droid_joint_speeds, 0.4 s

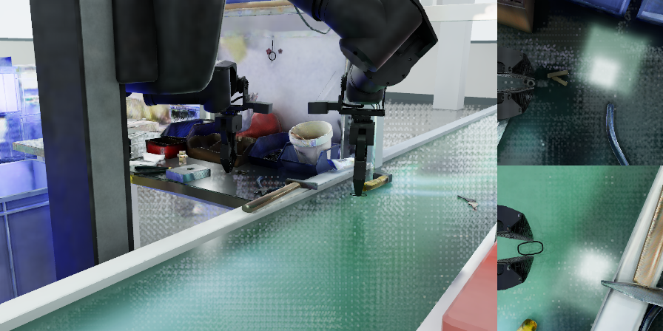R joints 2 -59 23 -115 38 11 80, 313 -331 39, 0 0 -100, 92 39 0, 21. L joints -27 19 -62 -97 -70 79 -99, 354 108 16, -1 0 -100, -95 -30 1, 9. Camera -711 -795 364, 77 60 -24, 61 -79 0

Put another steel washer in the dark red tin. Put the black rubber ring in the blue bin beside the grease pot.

[0.01, -0.04, -0.05, -0.07, -0.04, 0.03, 0.04, 0.79, -0.01, 0.01, -0.02, -0.02, -0.02, 0.02, -0.04, 1.00]
